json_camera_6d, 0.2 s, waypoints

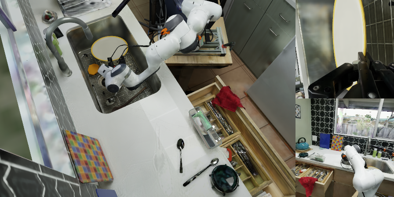R -258 -264 1505, -17 -61 78, 8 78 62, 6. Camera 1382, 0 -45 -89
{"arm": {"position": [-0.258, -0.264, 1.505], "rotation": [0.983, -0.166, 0.081, 0.080, 0.777, 0.625], "gripper": 0.006}}

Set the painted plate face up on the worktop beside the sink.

{"arm": {"position": [-0.235, -0.262, 1.457], "rotation": [0.961, -0.249, 0.123, 0.119, 0.768, 0.629], "gripper": 0.000}}
